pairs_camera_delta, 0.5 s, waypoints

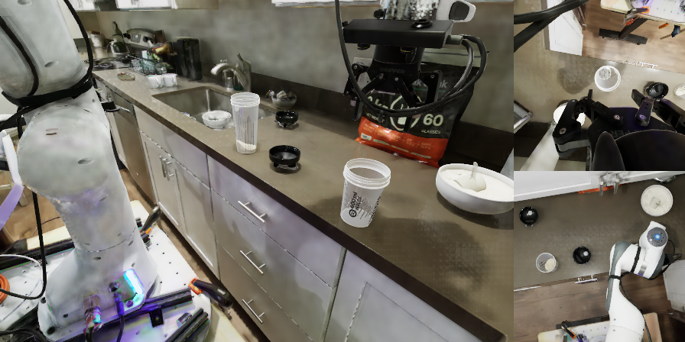R 234 -87 504, 0 86 51, -76 -33 56, 88. Camera 410, 0 -86 -51

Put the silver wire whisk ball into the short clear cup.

done
